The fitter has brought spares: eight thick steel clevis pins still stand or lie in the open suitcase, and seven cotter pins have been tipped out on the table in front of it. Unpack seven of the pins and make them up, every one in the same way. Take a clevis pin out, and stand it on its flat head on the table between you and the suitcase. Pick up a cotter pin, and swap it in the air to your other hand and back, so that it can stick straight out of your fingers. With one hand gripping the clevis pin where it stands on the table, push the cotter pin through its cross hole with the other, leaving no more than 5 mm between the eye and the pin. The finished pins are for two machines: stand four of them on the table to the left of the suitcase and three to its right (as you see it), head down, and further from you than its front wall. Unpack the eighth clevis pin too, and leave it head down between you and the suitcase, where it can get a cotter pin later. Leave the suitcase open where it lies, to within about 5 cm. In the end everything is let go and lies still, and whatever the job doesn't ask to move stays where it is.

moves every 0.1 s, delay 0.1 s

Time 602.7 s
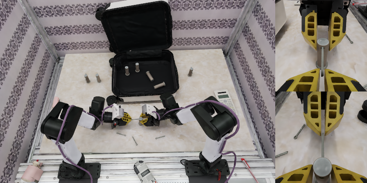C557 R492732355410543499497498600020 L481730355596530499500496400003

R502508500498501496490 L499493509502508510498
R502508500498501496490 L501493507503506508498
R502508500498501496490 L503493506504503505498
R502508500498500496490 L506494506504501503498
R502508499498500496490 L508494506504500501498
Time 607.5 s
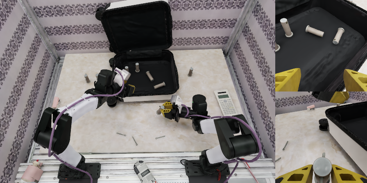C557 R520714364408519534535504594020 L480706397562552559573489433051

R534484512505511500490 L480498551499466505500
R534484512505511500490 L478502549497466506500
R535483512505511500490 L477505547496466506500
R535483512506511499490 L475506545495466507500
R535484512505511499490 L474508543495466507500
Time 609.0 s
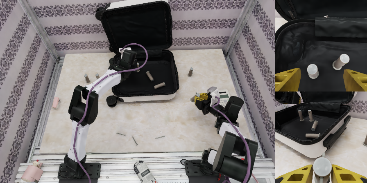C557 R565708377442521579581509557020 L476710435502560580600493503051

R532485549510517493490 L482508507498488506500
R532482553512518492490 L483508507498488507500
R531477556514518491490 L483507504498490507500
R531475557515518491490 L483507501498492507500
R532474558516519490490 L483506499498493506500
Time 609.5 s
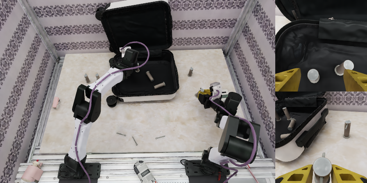C557 R574715388458527586591512540020 L475712438496561579599493510051

R532473558516520490490 L484504500499493506500
R532472558516520490490 L484503500499493506500
R532471558516520491490 L484503500499494506500
R532472556516519491490 L486503500499495505500
R531473555515519491490 L489503500499496504500
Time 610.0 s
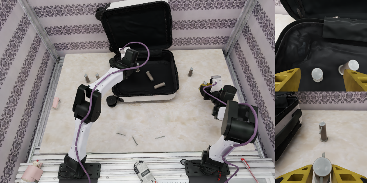C557 R582720403477531592597509521020 L474712437492562578599496513051

R527479548511516491490 L493502501500497502500
R522485543508513491490 L496501501
R517493534504509491490
R512503528499506492490
R508499522500504493490
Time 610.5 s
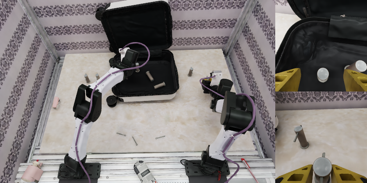C557 R589725413491536593600506507020 L472713437488562578599499516051

R506499520501503492490
R506497520502502492490
R506491522505501492490
R506490522506501492490
R506490522506501491490
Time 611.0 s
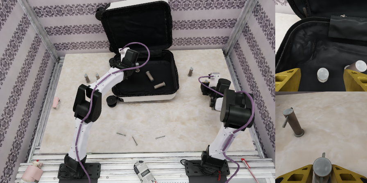C557 R589732412493547588600507505020 L472713437488562578599499516051

R505490521506501492490
R505494519506501492490
R505496518505500492490
R505497517505501492490
R505499516504501493490
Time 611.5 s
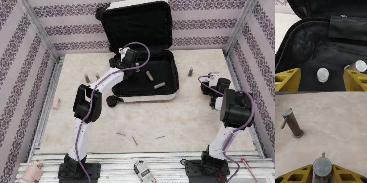C557 R590732413493547588600506505020 L472713437488562578599499516051

R504502515503501493490
R504505514503501493490
R504507513502501493490
R504507512502501494490
R504507511501501494490
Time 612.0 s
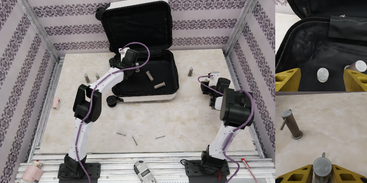C557 R590732414493545589600504506020 L472713437488562578599499516051

R504507511501501494490
R504507511501501494490
R504507511501501495490
R504507510501501495490
R503507508500501496490
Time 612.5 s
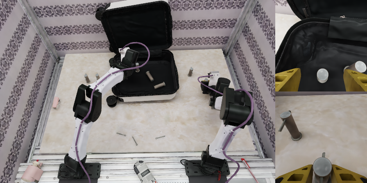C557 R590732415493544589600503506020 L472713437488562578599499516051

R502507503499501497490
R501507500498502498490
R501507499498502499490
R501507498
R501506498
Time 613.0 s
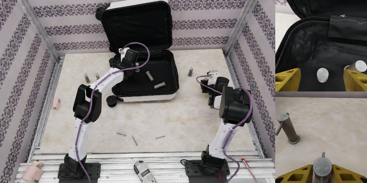C557 R590732417495543590600499506020 L472713437488562578599499516051

R501507498
R501506498
R501505498497501500532 L500505502
R500504498497501501532 L501511504
R500503498498500501525 L501518506
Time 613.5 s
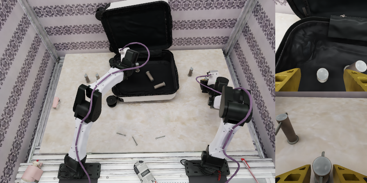C557 R591734417496544590600499505037 L472713437488562578599498516051

R498495501 L501526507
R498483498503498500500 L501532506
R498476494503498500500 L501533505498501502500
R499465487503498500500 L501528504
R500452481504499500500 L502522504
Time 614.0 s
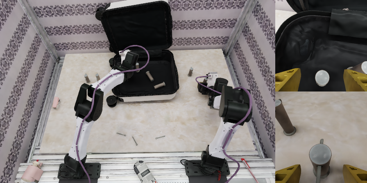C557 R591737415497549587600500504050 L472720439488561578599498516051

R496447476505498499481 L502519503
R493452473503498499481 L501519503
R485469470499497499489 L501520502
R478481468496496500500 L501521501
R472490467494495499500 L500521500
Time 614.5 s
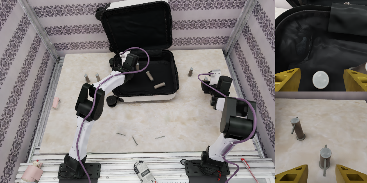C557 R589722408497548588600498504031 L472723440489561579599497516051

R465494468493494499500 L500521500
R464494469493494498500 L500518501
R465495469493495498500 L501515501
R467495468493496498500 L500513501
R468496468493497498500 L500513500
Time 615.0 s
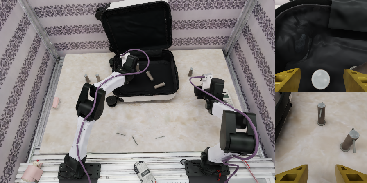C557 R575722398492557582599497512031 L472725440489561579599497516051

R469497468493497498500 L500513500498501502500
R470498468493498499500 L500513500498501502500
R470499467492499500500 L500512500498501502500
R471499466492499500500 L500508500
R472499466492499500500 L500502500
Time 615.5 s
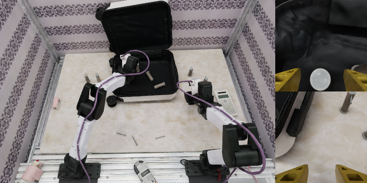C557 R561722388489566574598493520031 L472728440489562578599498516051

R473499467492500500500
R473499467492500500500 L500498500
R473498469493501500500 L500498500
R474495471494501500500
R474491474495501501500
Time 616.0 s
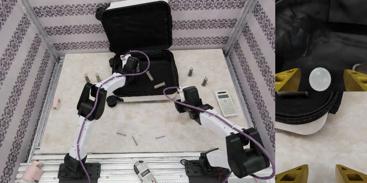C557 R547726376488576564596492528031 L472729440489562578599499515051

R473488476495502501500
R472484478496502502500
R471485478496502502500 L500498500500500500460
R473490477494503502500 L500498500500500500460
R474494475493502501500 L500498500500500500468
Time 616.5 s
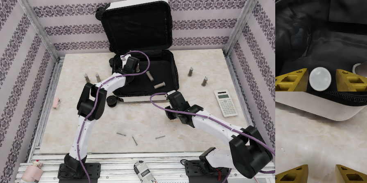C557 R534726366487582556594491534031 L472729440489562578599499515026

R474496475492502500500 L500498500500500500481
R474495475492502500500 L500498500500500500481
R473494476492503500500 L501498500500500500481
R474494475492503500500 L501498500
R474495474492502500500 L501498500
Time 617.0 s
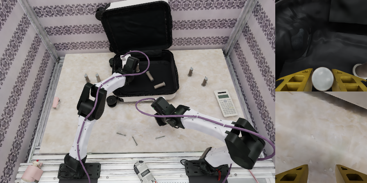C557 R520726356488588546592492539031 L472729440488562578599499515020

R475496474491502500500
R475496474491502499500
R474495474491502499500 L500498500
R474495472491501500500
R474496471490501500500
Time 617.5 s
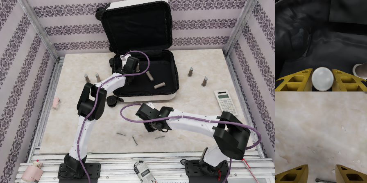C557 R507727347489592538590493544031 L472729440488562578599499515020

R474496470489501500500
R473497469488501499500
R474497468487500499500
R477498469487500499500
R480498471488500499500
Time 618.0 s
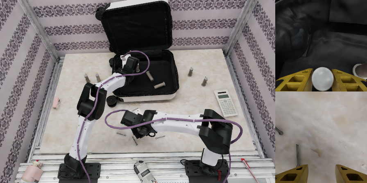C557 R493728339490595529588495548031 L472729440488562578599499515020

R490497478490501499500
R494499480491502499500
R495500482492502499500
R497499484493502500500
R497501486493501500500
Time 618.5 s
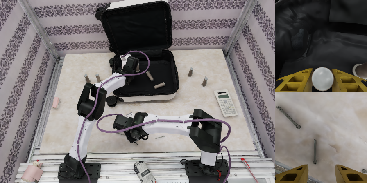C557 R487730333491597523587496549031 L472729440488562578599499515020

R498502487494501500500
R499501489494501500500
R498501489495501501500
R497499491495502502500
R497501492496502502500
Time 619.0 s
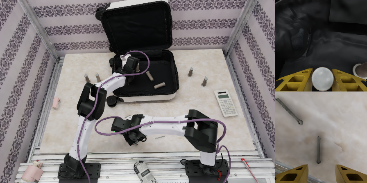C557 R486733331493598520587495550031 L472729440488562578599499515020

R497503492496502503500
R498503493496502503500
R499504493496501503500
R501504492496501502500
R503504492496501501500
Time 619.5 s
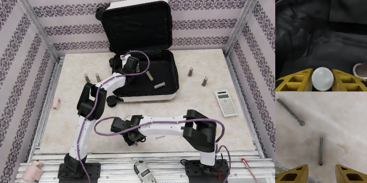C557 R485734331493598520587496550031 L472729440488562578599499515020

R504503491495501500500
R505503491495501500500
R505502491495501500500
R504502492496501501500
R504501493496502501500
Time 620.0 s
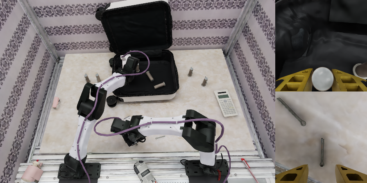C557 R485735330493598519587497550031 L472729440488562578599499515020

R503499495
R500496498
R500495499
R500495500
R500495501
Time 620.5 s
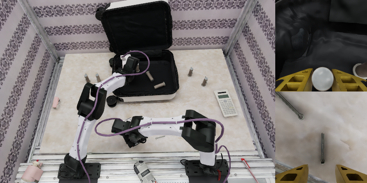C557 R486736329493599516587498548031 L472729440488562578599499515020

R499494501
R499495501
R499497501
hold
hold
